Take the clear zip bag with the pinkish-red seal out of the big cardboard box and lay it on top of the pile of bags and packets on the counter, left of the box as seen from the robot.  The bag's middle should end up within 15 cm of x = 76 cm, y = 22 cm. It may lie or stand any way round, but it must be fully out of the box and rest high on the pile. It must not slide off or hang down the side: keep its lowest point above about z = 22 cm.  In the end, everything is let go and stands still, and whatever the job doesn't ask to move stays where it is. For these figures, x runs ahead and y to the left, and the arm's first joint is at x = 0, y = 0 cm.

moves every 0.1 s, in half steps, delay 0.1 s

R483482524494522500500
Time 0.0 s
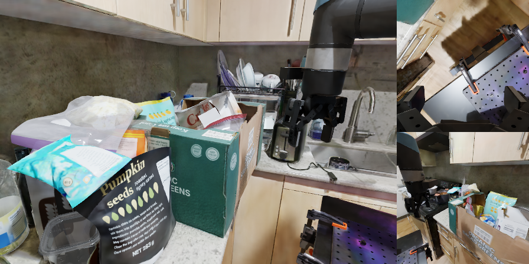C518 R568546363500600502594499533085

R465462547489544501500
R449444571485566501500
R439434587480580502500
R434430596478588501495
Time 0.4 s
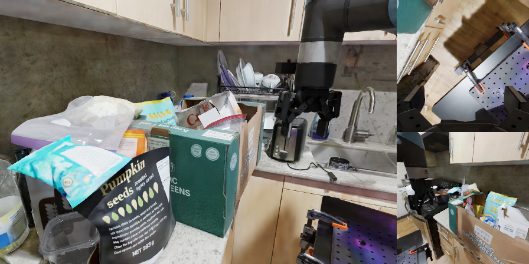C518 R565542367500600499598500519085

R431428599476592502495
R427434604476592502493
R424438607477594505490
R420448612477594507494
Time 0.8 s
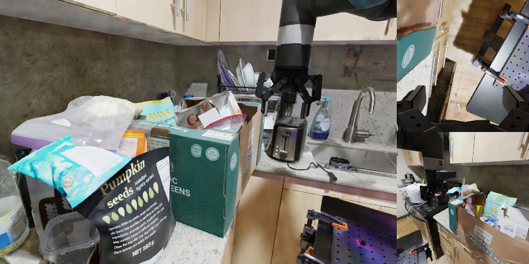C518 R557533379497600491598502482081

R419456616478594509500
R415466621479594512495
R414474625480594514500
R411480626480592516500
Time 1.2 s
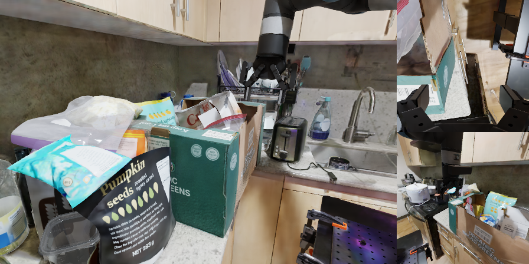C518 R547527393488598485584502446076

R410482630482592517500
R407484631481592519500
R407486631481592519500
R430490601487572515500
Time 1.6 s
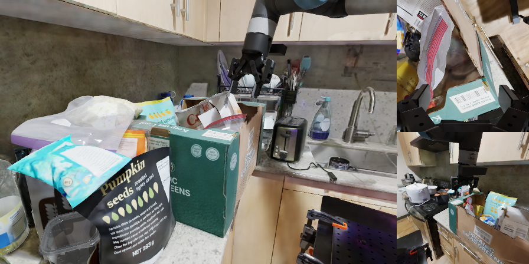C518 R536525408475596485557502418074

R453494571490548509500
R474498540494528504500
R489500521497514503500
R494502511497508501500
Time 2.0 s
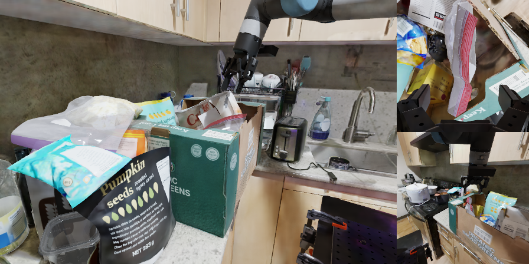C518 R529523418467594488536500407074

R498502506
hold
hold
hold
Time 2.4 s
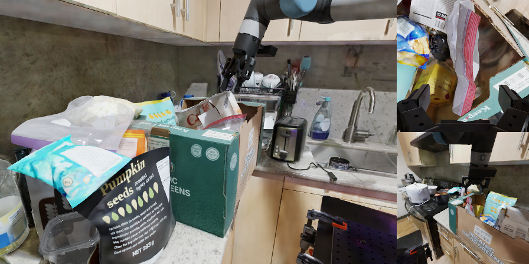C518 R528524419466593488533500406074

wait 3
R488544498
R477588499500502500500
R466626495
R456648492500504500500
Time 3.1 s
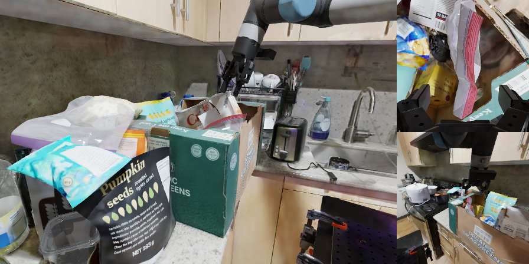C518 R527528419466593488533500406074

R453652488
R451650483
R457628483
R463608483
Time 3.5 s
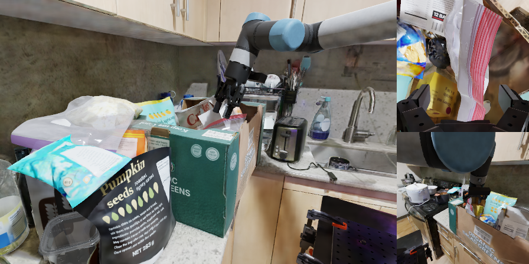C518 R522545419466593489531500405074

R475574487
R482548490
R490528492
R494516494
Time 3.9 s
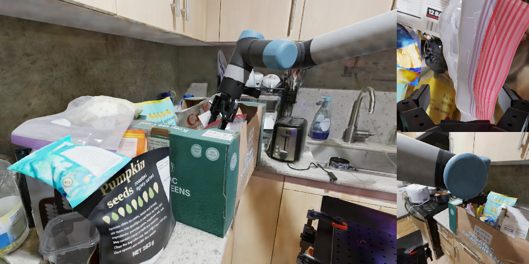C518 R519555417466593489531500405074

R496510494
R497506495
R497504495
R499502497
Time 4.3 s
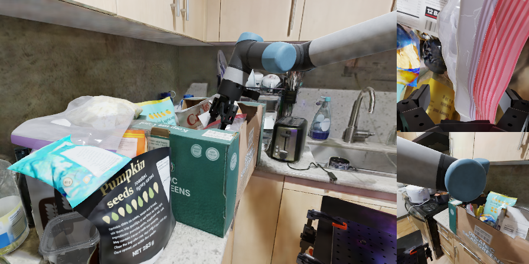C518 R518556417466593489531500405074

hold
hold
hold
hold
R502500501500500500460
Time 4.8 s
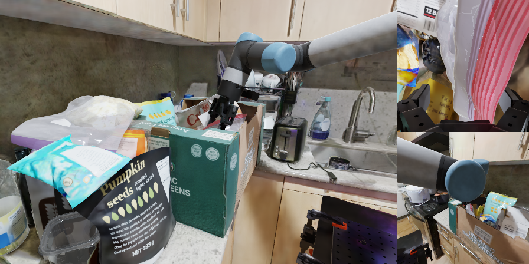C518 R518556417466593488531500405074

R502500501500500500460
R502500501500500500460
hold
R500500500500500500460
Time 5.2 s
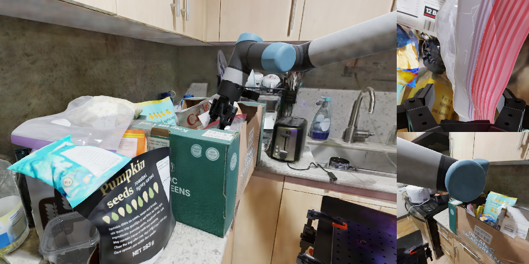C518 R518556417466593488531500405057

R500500500500500500460
R500500500500500500464
R500500500500500500466
R500500500500500500472
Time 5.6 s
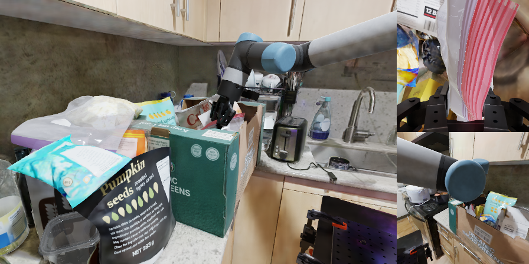C518 R518556417466593488531500405028

R500500500500500500473
R500500500500500500474
R500500500500500500474
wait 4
R497476509
R492454518
R489416526
R487382532
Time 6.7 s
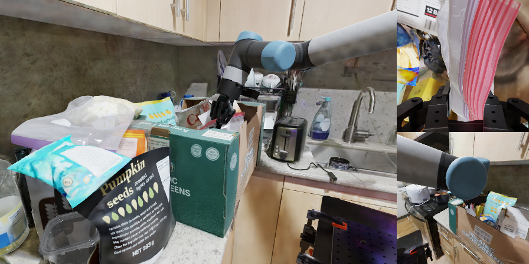C518 R518554417466593488532499405026

R489348528
R490322522
R495300515
R497288509
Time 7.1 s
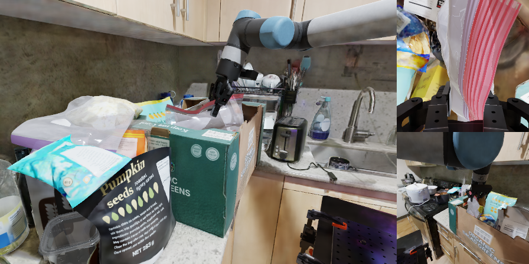C518 R516538420466593488532499405026

R499280504
R499276502
R494278492500504500490
R487280481500508500490
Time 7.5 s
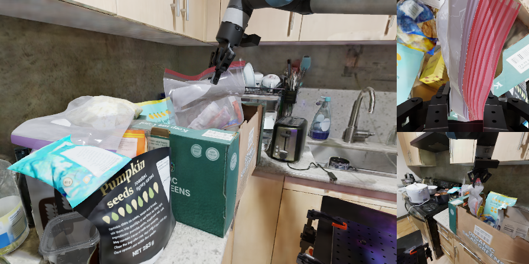C518 R516513421466593488532499405025

R458328437501524503490
R429374398501538503490
R405424363501552504490
R387458340501560504490
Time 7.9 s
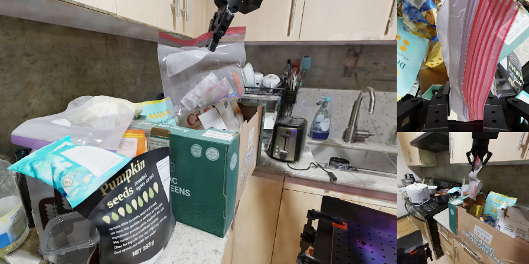C518 R512491416465593491523499403025

R379476326500566506490
R375486319502568507490
R404490358502552507490
R434490400501536504490
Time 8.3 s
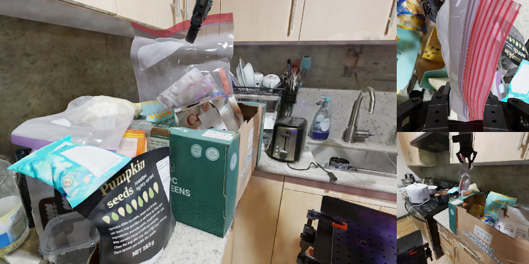C518 R497488397463593500497499400025

R463490441501520504490
R483492469501510503490
R493492483
R497492491
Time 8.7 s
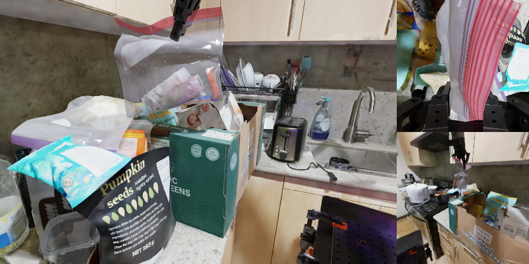C518 R491488388463593505486499401025

R498492493
R499494496
R500496500
hold
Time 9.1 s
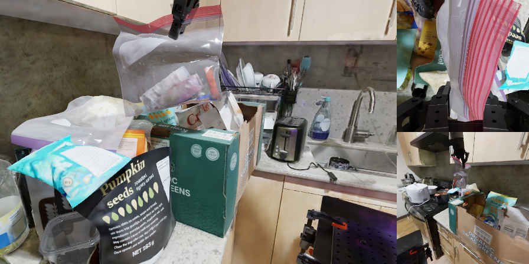C518 R491487387462592506485500401025

hold
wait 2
R463510466502500501490
R424520430504500501490
R387528397506500502490
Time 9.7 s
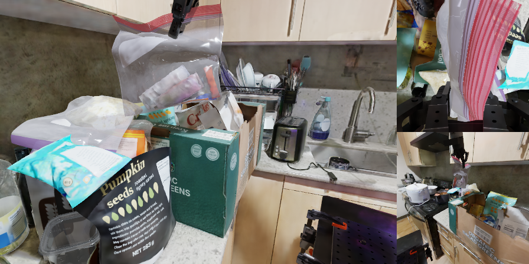C518 R490487386462592506485501401025

R363536374508500503490
R348540362510502501490
R341544358510502501490
R342550373508502501490
